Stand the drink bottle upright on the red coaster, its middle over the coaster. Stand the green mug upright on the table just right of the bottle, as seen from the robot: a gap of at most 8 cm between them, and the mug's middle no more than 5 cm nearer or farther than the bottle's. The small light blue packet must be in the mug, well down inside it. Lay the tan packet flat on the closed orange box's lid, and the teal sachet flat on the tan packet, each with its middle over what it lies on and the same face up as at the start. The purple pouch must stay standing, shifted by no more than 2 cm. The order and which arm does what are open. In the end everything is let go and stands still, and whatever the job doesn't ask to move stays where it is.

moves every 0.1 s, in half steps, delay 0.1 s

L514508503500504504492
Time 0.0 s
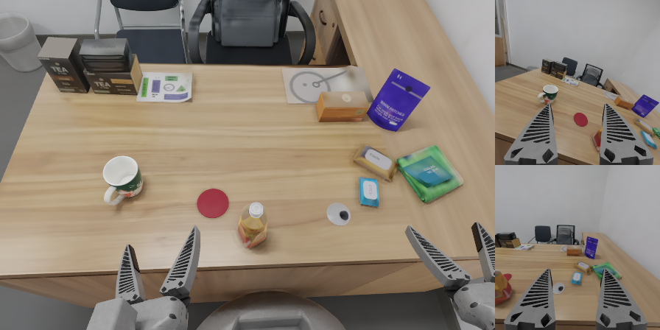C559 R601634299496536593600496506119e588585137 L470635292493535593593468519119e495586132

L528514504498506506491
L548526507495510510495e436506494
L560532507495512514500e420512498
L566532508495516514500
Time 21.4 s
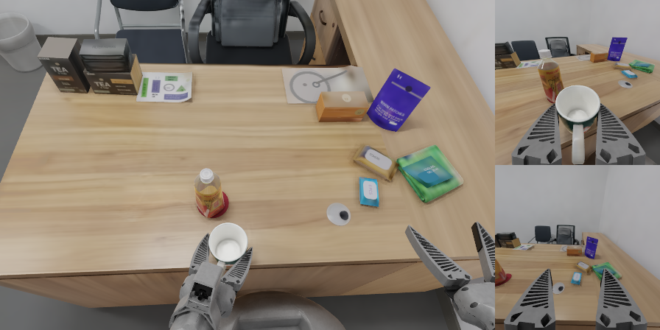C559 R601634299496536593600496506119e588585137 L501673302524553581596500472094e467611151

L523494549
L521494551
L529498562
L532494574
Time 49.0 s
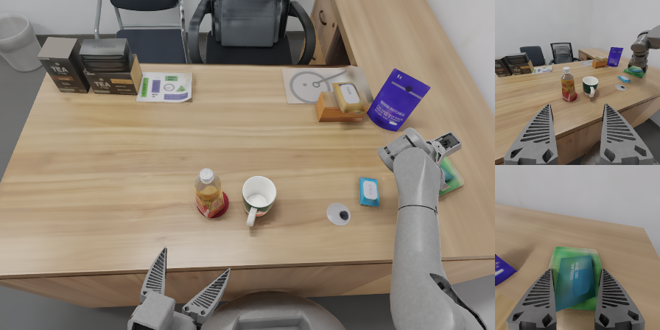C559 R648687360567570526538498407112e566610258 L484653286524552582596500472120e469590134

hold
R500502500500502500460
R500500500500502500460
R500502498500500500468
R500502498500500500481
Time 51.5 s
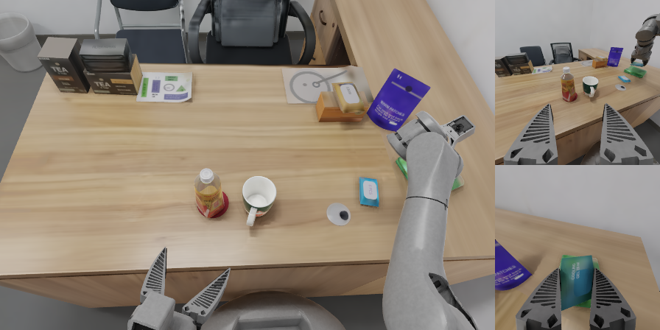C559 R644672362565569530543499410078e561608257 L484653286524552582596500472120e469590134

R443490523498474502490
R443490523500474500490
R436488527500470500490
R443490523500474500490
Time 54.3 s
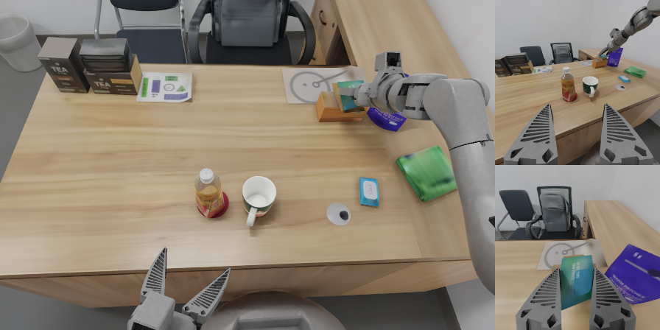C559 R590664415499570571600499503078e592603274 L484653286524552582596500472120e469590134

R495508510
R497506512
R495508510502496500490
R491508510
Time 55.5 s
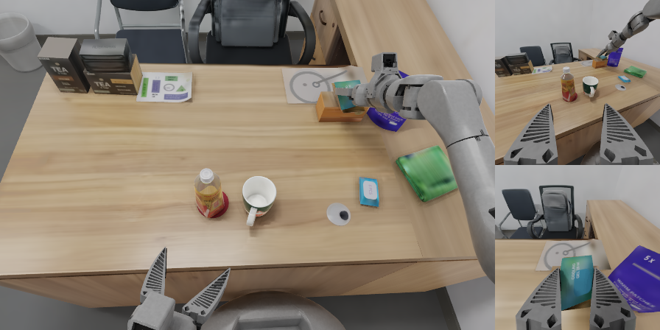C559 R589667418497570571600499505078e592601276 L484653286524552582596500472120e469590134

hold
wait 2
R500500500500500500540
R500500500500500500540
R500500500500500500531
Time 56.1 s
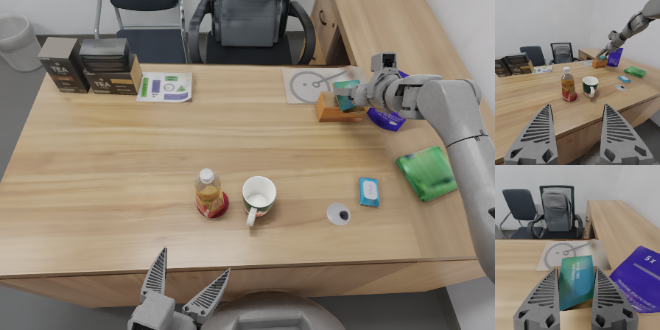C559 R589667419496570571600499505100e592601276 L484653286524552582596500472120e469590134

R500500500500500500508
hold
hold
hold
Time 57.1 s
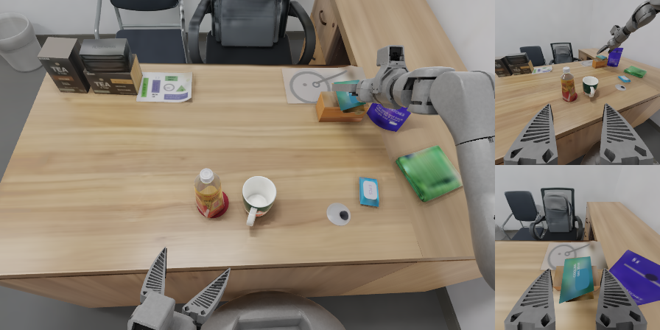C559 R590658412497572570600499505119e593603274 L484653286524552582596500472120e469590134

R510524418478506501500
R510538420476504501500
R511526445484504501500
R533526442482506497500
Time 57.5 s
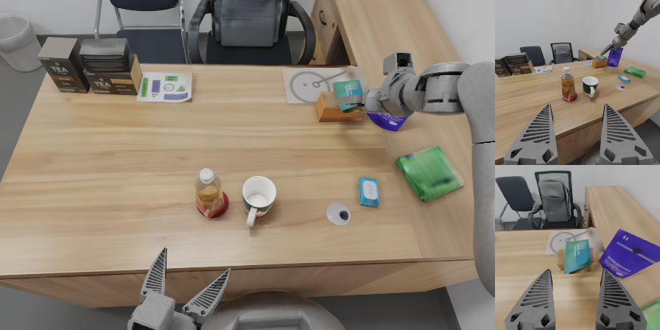C559 R590660397498581559600502501119e596605273 L484653286524552582596500472120e469590134

R534530434480506497500
R538528432480508497500
R527520453484506497500
R523528451484502499500
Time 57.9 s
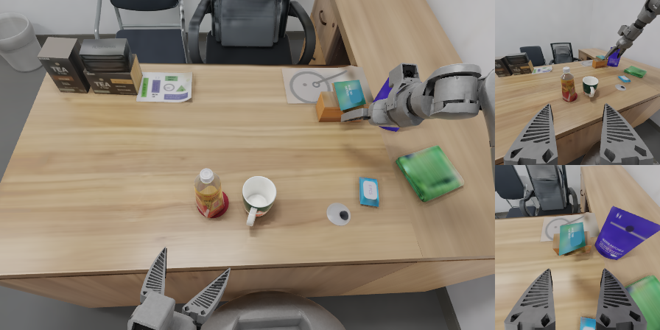C559 R593665386500587549600502497119e602605273 L484653286524552582596500472120e469590134

R514516469490500501500e520502495
R519508487
R506504494
R504502496
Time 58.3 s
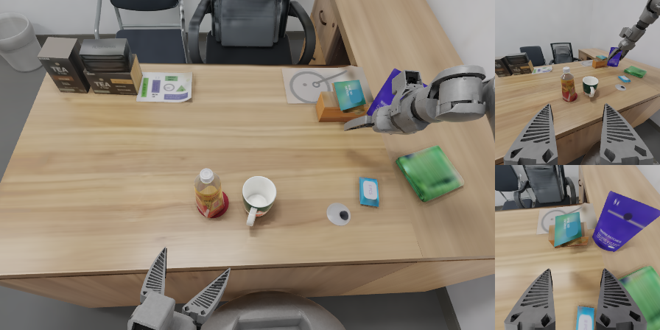C559 R595667381500589545600502497119e605605273 L484653286524552582596500472120e469590134

R502502496
R502502496
hold
hold
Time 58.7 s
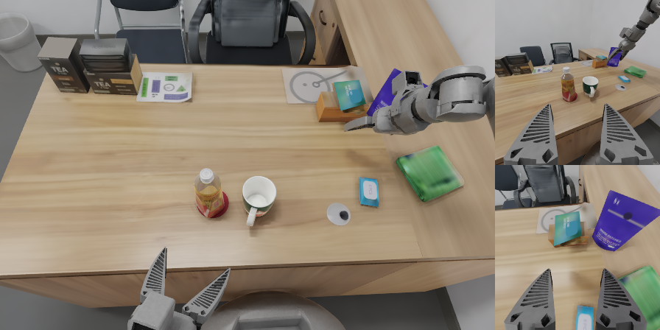C559 R596668381500590544600502497119e605604273 L484653286524552582596500472120e469590134

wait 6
R496496502e502502498
R485486509504496500500e504498502
R469472516506494500500e508492506
R453458525508490500500e511484513
R448448531508490498500e513476517
R440444529508488500500e519470519
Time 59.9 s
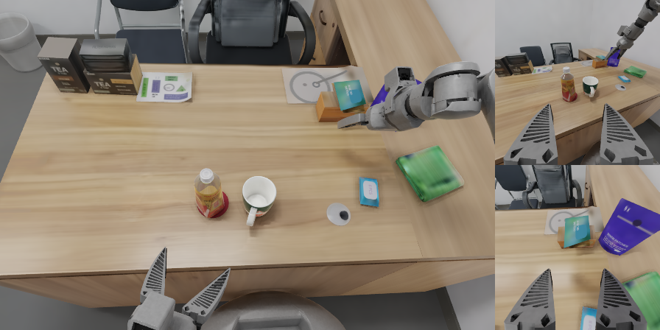C559 R588664383497589546600502504119e607603273 L484653286524552582596500472120e469590134

R441444523508488500500e523468519
R443452515506488500500e527466518
R450464505502490498500e531462518
R462474496500492498500e537458516
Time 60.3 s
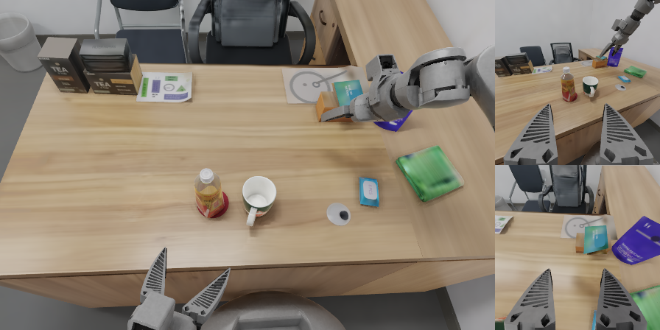C559 R574658383492588547599501514119e611597276 L484653286524552582596500472120e469590134

R481484489498496498500e541458512
R497500480492500498500e543456510
R516512473490504497500e546454509
R534518470488508499500e550454503
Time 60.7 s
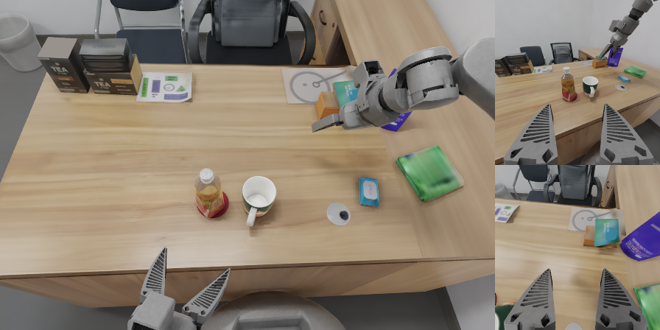C559 R570660376492591541598500518119e619590278 L484653286524552582596500472120e469590134

R548524465486512499500e550454499
R562526463486518497500e548454495
R570526462486522497500e546456493
R576524462486522499500e545460488
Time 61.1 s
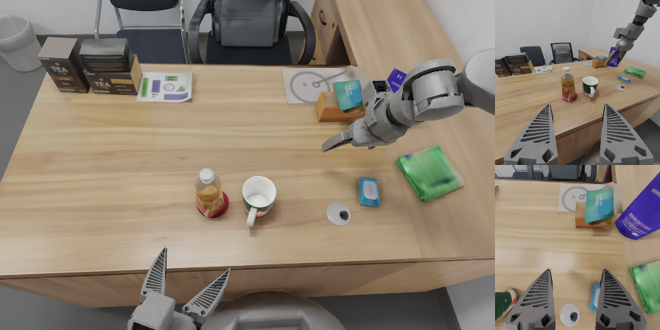C559 R579669364497596528600500510119e629582277 L484653286524552582596500472120e469590134

R576520464486524499500e541464486
R572518464488524499500e537468486
R564514471490522499500e533472486
R551510477492520500500e525476487
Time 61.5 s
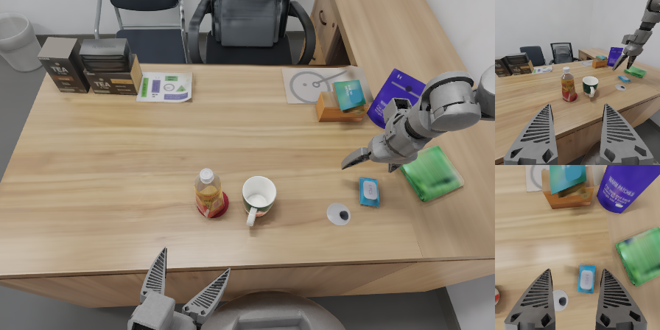C559 R593676353501599517600500494119e637577275 L484653286524552582596500472120e469590134

R539504486496516500500e519482491
R526500497500510500500e512488493
R512496505e506494496
R502496506
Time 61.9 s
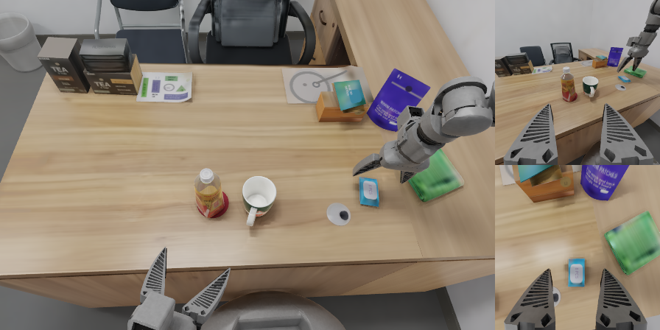C559 R600678349503599513599499486119e640574273 L484653286524552582596500472120e469590134

R500496506
R500496508
R500496508
R500496508
R500496506
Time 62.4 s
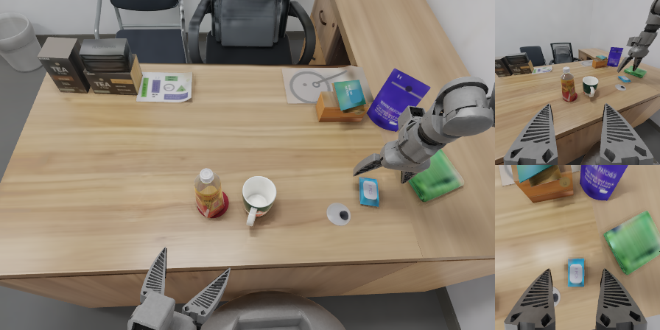C559 R600678349503599513599499486119e641574273 L484653286524552582596500472120e469590134

R500498504
hold
hold
hold
R500508502500500500461
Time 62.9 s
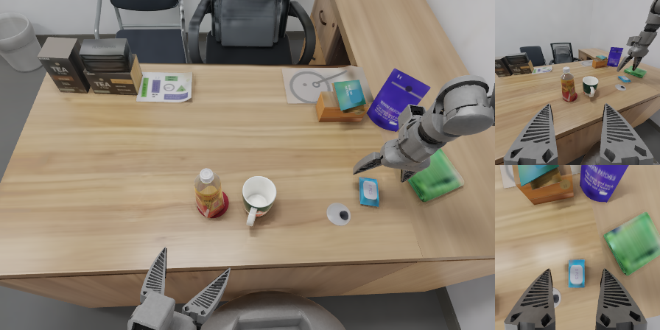C559 R600678350502599513599500485119e641574273 L484653286524552582596500472120e469590134

R500516504500500500461
R504534504500500498481
R504546502498498498505e485496513
R502544500e485490515
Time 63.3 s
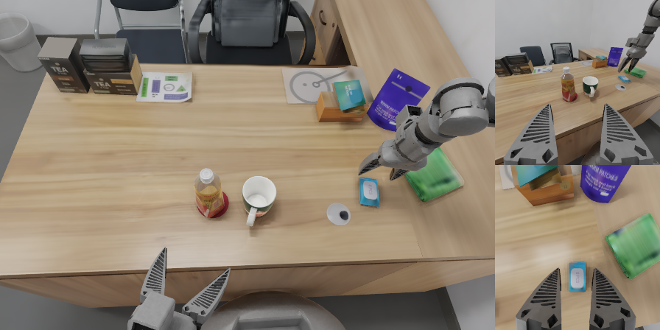C559 R600682351503599513599499485078e639574274 L484653286524552582596500472120e469590134

R497518518
R497514514
R502520502
R502524496
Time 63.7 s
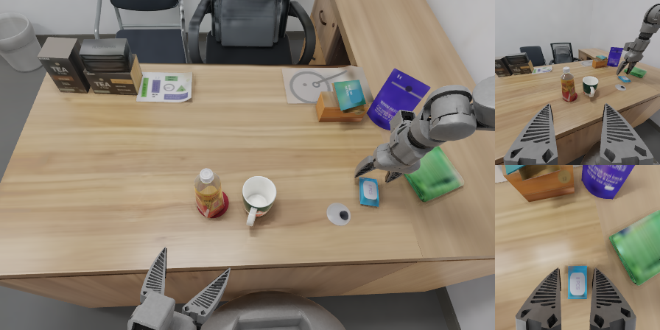C559 R600686353502599514599500486079e637574276 L484653286524552582596500472120e469590134

R502522496
R504520496e496492506
R504518494e496488506
R497504510
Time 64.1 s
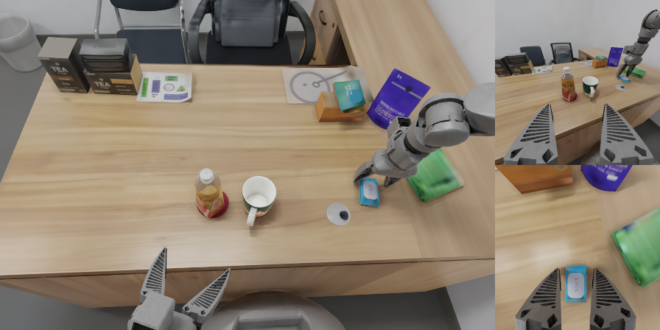C559 R601691352503599513599499486079e635574276 L484653286524552582596500472120e469590134

R498504506
R502506498
R502506496
R502506496
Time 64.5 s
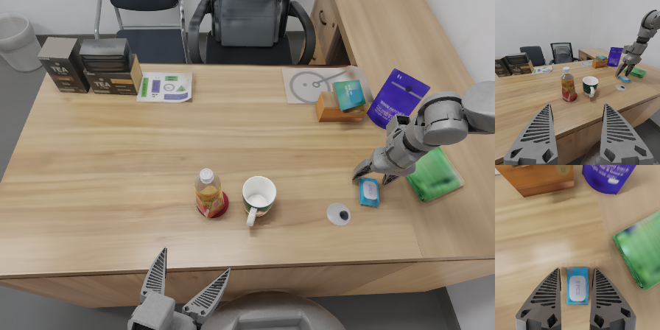C559 R600691354502599514599500486079e635573277 L484653286524552582596500472120e469590134

R502506496
R502506496
R502504498
hold
hold
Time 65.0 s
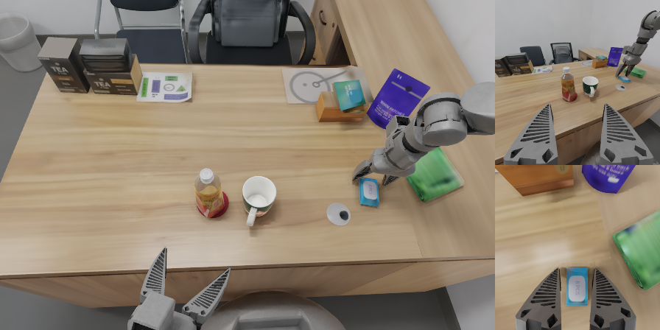C559 R600691353503599513599499486079e635574277 L484653286524552582596500472120e469590134

R500500498500500500460
R500500498500500500460
R500500498500500500460
R500500500500500500460
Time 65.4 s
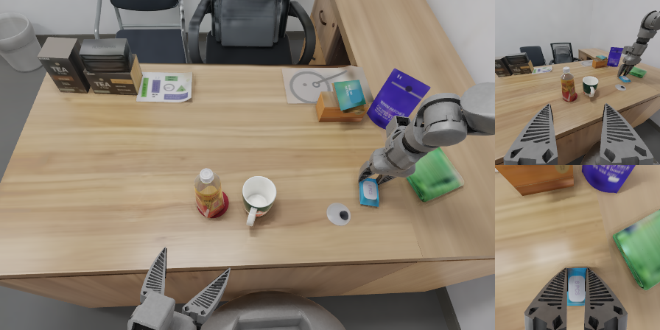C559 R600692353503599513599499486043e635574277 L484653286524552582596500472120e469590134

R500500500500500500460
R502500500500500500460
R502486500
R500472500
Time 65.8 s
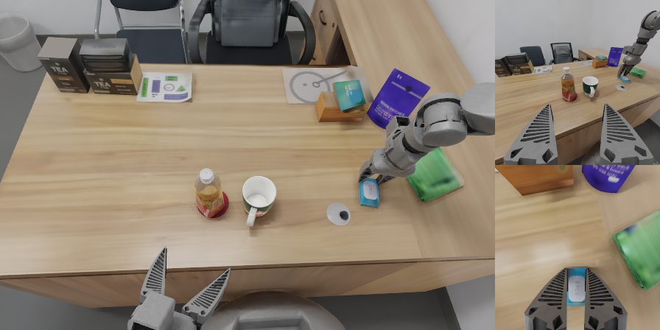C559 R601691353503599513599499486043e635573277 L484653286524552582596500472120e469590134

R498438502
R496412504
R495436510
R493470510e502476504
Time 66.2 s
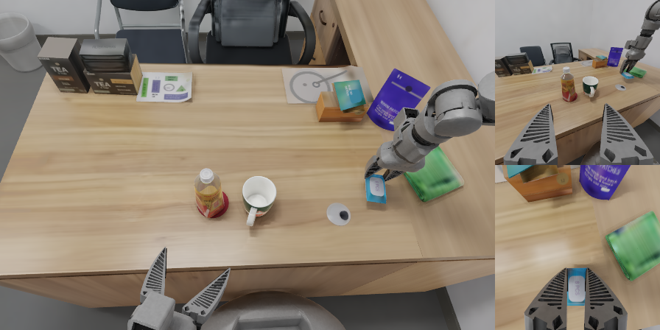C559 R601682352503599513599498485043e638569276 L484653286524552582596500472120e469590134

R494488504e500484504
R491486510
R492490508
R492492506
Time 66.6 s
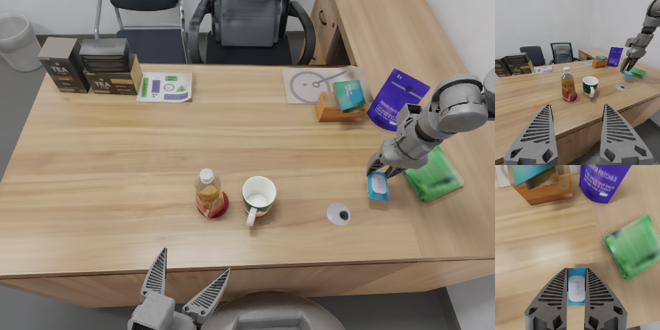C559 R601680352503599513599498486043e638567277 L484653286524552582596500472120e469590134

R494494506
R496494506
R498496504
hold
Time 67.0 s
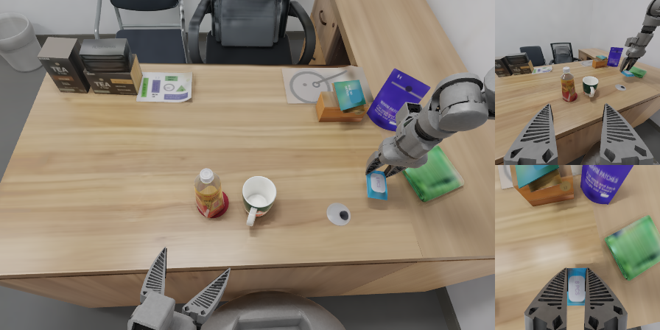C559 R600679353503599513599499486043e638566276 L484653286524552582596500472120e469590134

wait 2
R486494497506498502490
R472488494512496503490
R456476492520492505490
R447468489526488505490
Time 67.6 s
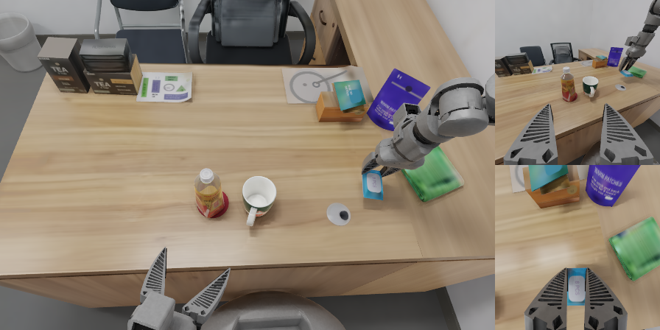C559 R596678352501598519599502489043e641565274 L484653286524552582596500472120e469590134

R457474490522490505490e534478472
R455474489522492505490e529480474
R446462497528488506490
R453474489522490505490
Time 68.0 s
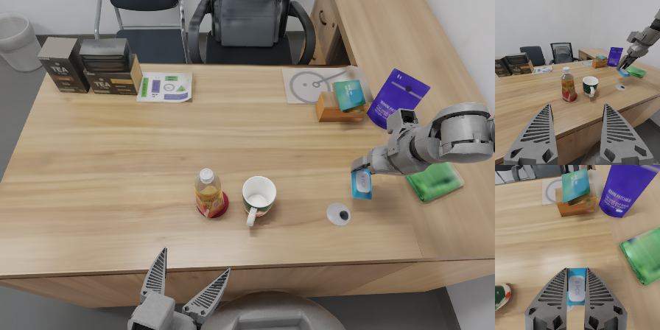C559 R585671351495593535600507497042e648563268 L484653286524552582596500472120e469590134

R457480484522492505490
R447476483526490505490
R457488476518490503490
R457488478520490503490
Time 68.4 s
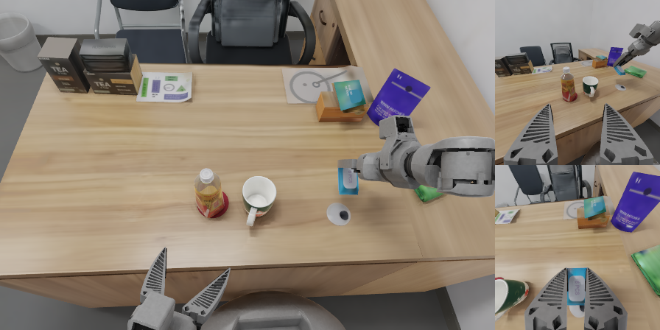C559 R574664350488585551599510507042e652564262 L484653286524552582596500472120e469590134

R447482479526488505490e511506483
R455490476518492505490e507502488
R451474485520490507490
R443470487526488507490
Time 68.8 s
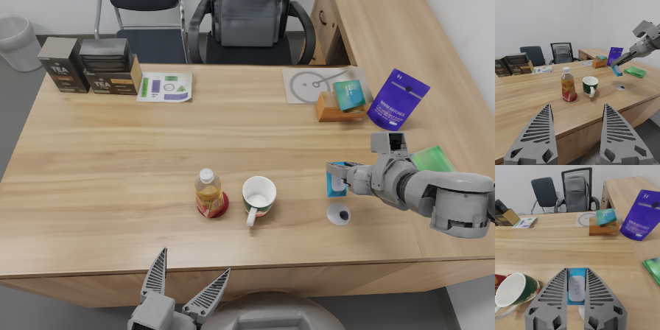C559 R565660348481575563598511516042e654566260 L484653286524552582596500472120e469590134

R457490476518492505490
R455490476518490505490
R443482477524488505490
R453492475518490505490
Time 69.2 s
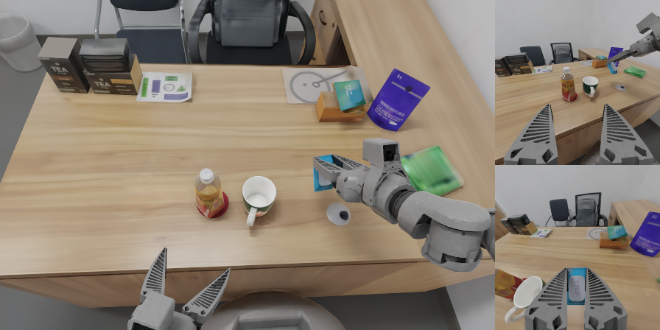C559 R554653347473562574596511526042e654569259 L484653286524552582596500472120e469590134

R451494473518490505490
R443484477524488505490
R451492475518490505490
R453496475518490505490
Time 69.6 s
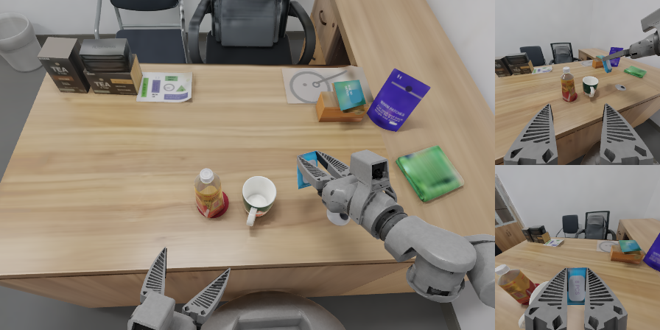C559 R543648344464548580593510536042e651575260 L484653286524552582596500472120e469590134

R443488479524488505490
R451498477516492503490
R449502477518492505490
R435492478526488507490e475568489
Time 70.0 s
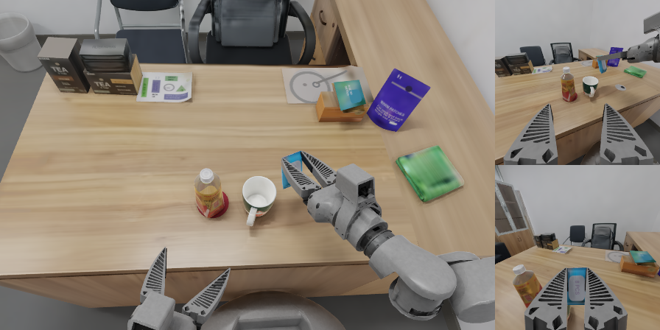C559 R531643342456531584589505544042e646583262 L484653286524552582596500472120e469590134

R447502479518490505490e481564479
R451530471516490501490
R437528473522486503490
R449524477516490505490e471566472
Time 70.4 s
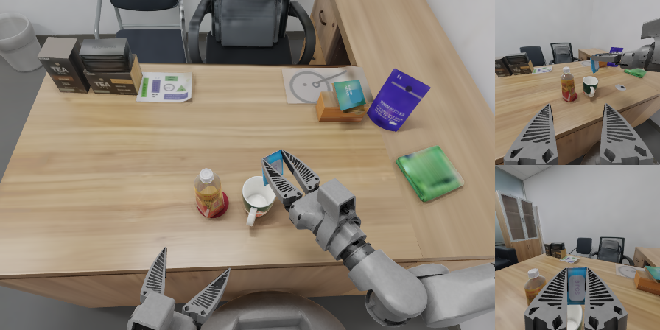C559 R521642339449517585586501551042e642593260 L484653286524552582596500472120e469590134

R475546483506496504490e482564457
R497588480500498498490
R499564484
R499544490e492538464
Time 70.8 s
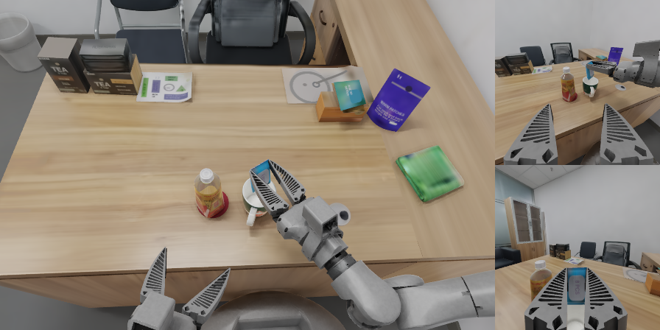C559 R516651338446511584584498554042e637604255 L484653286524552582596500472120e469590134

R498544492e490542455
R507570482
R503544484
R499524490
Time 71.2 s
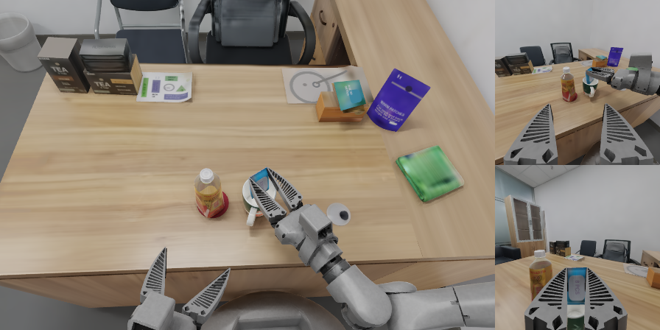C559 R516659337446511584584498554042e635610249 L484653286524552582596500472120e469590134

R498524492e494526468
R498524492e494528462
R505540484
R503532486
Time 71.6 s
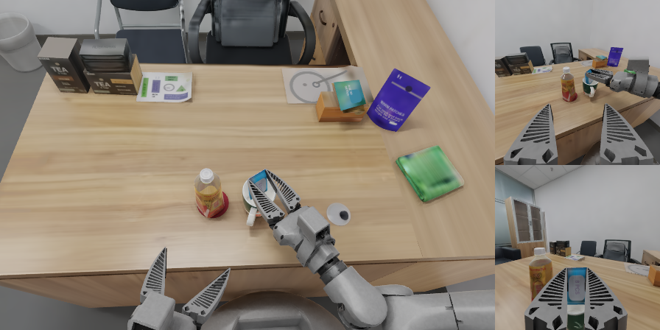C559 R516662337446510584584499554042e633614246 L484653286524552582596500472120e469590134

R500518492
R498512494
R498512494e495516474
R498514492e496518470
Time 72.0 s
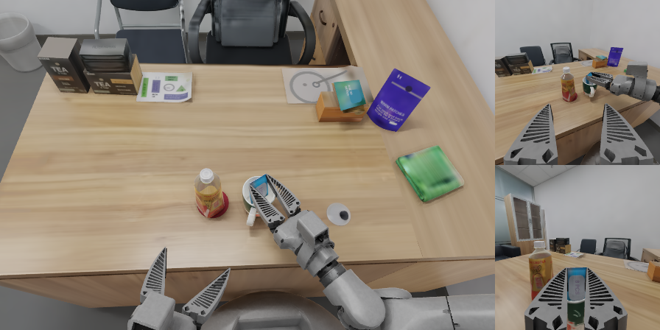C559 R516664337446510584584499554042e633615244 L484653286524552582596500472120e469590134

R503528484
R503518488
R498506494
R498504494
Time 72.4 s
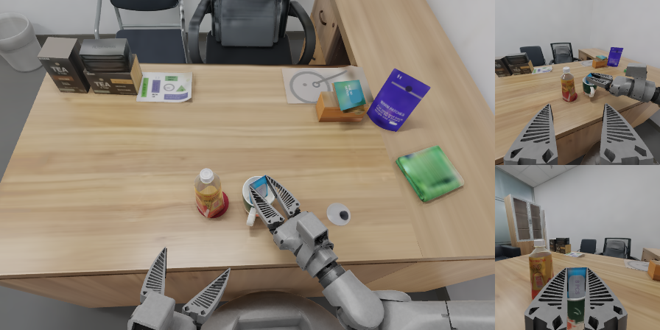C559 R516666337446511584584499554042e632617241 L484653286524552582596500472120e469590134

R498504494
R498504494
R500504496
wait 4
R500500500500500500525
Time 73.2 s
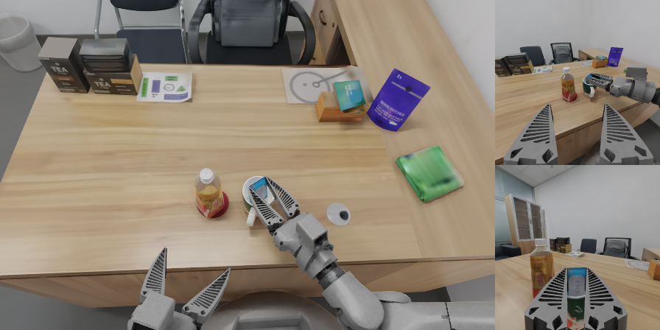C559 R516667336446511583584499554042e632617241 L484653286524552582596500472120e469590134

R500500500500500500525
R500500500500500500523
hold
hold
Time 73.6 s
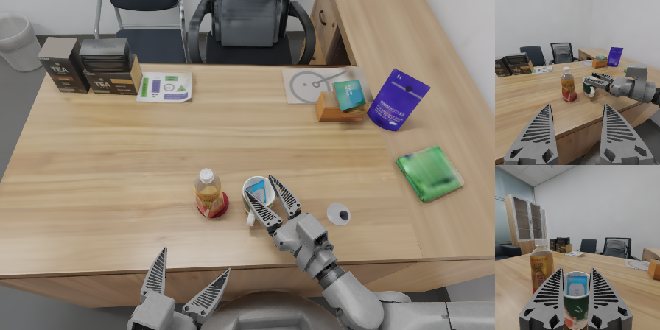C559 R516667336446511583584499554065e632617241 L484653286524552582596500472120e469590134

hold
hold
R504488492
R509476486
R534464472492496496500
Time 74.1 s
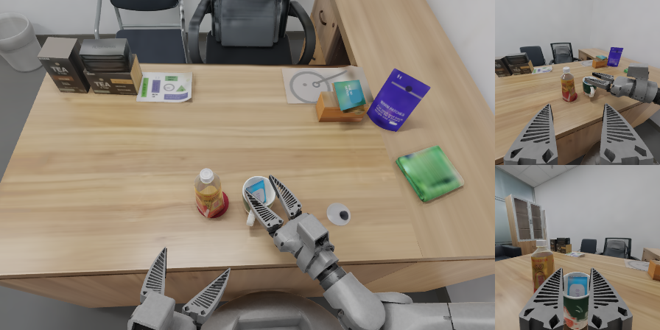C559 R516665335446511583584499555065e635615240 L484653286524552582596500472120e469590134

R554456459487490489500
R568462464485486485500e599410475
R572474470485486483500e588408467
R563486479489490485500
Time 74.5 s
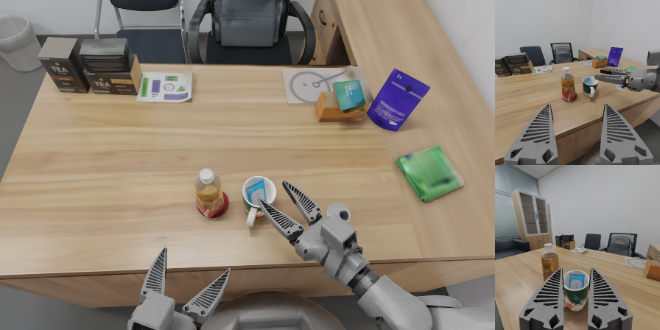C559 R525658326440522577579499562065e649603237 L484653286524552582596500472120e469590134

R561486477487490487500
R560486473485488487500
R557484479489490487500
R538492492494496492500
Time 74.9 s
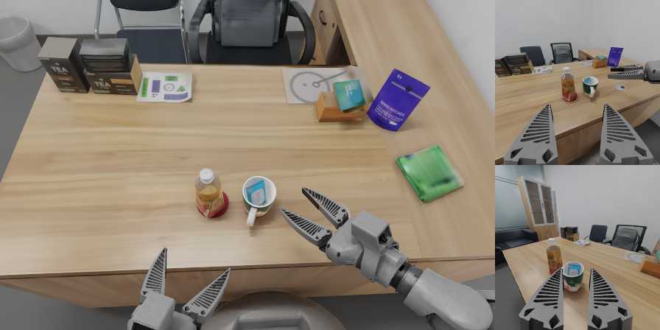C559 R536655320436535569573499568065e660587230 L484653286524552582596500472120e469590134

R531494492494496494500
R527496485492494494500
R529494490492496494500
R524494493494496494500
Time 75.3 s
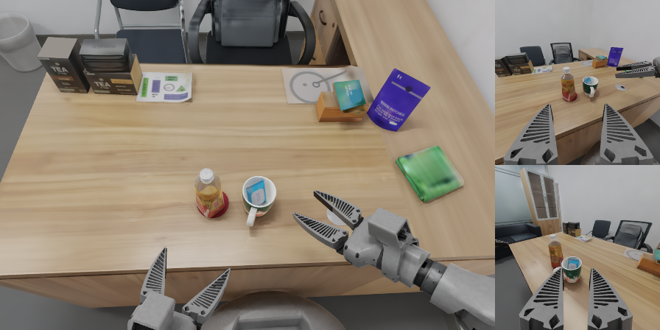C559 R542655317435541564570499571065e664579225 L484653286524552582596500472120e469590134

R518492497496496496500
R513468519504496496500e501454514
R512454535508498498500e501458512
R510454535508498498500
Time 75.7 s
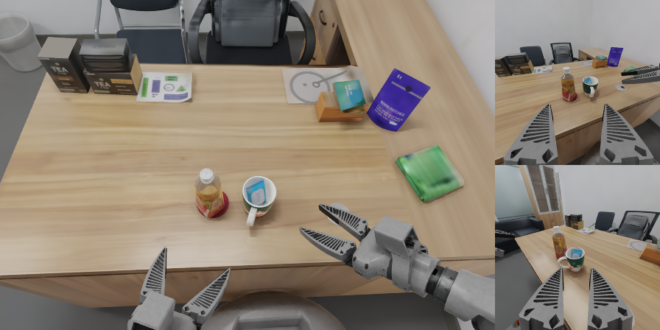C559 R545658311435548559568502573065e665572224 L484653286524552582596500472120e469590134

R508460531508498498500
R511472521504498498500
R509482517
R505478522
